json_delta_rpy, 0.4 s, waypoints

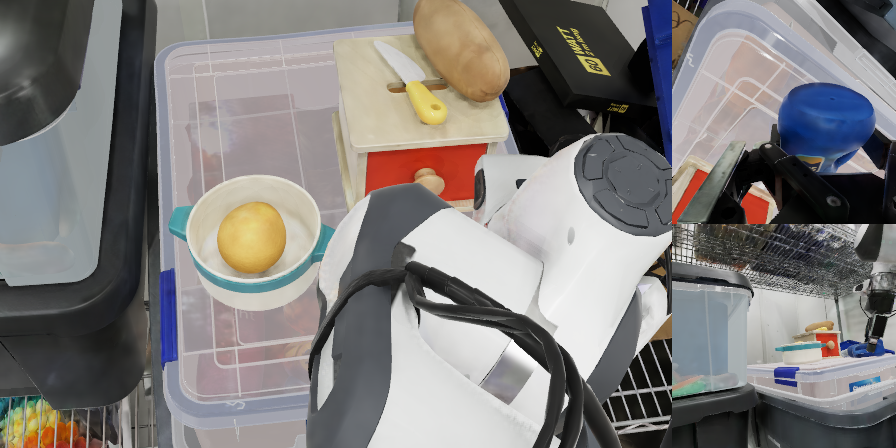R 586 -137 280, 30 16 -94, -67 73 -9, 72. Camera 146 -5 1009, 61 -4 -79, -6 -100 0

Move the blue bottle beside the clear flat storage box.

{"arm": {"position": {"x": -2.1, "y": -0.6, "z": 0.5}, "rotation": {"roll": 0.9, "pitch": -1.7, "yaw": -1.2}, "grip": 0.37}}
